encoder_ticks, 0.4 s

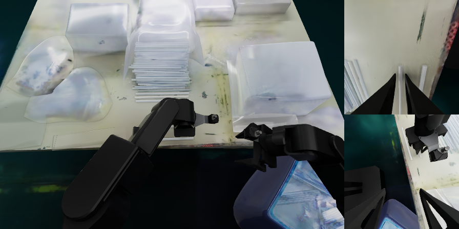R joints -52 31 44 -82 -69 44 73, 486 -86 714, 12 63 -77, 98 -19 0, 74. L joints 72 -10 -75 42 43 -55 -60, 597 66 624, 18 -8 -98, -98 -1 -18, 19. Camera 331 123 1280, 43 -2 -90, -2 -100 2
1461,2397,2545,1113,1262,2548,2876,74,2872,1937,1189,2530,2541,1422,1369,19

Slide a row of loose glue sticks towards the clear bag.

1461,2397,2545,1113,1262,2548,2876,75,2866,1892,1239,2609,2601,1563,1296,41
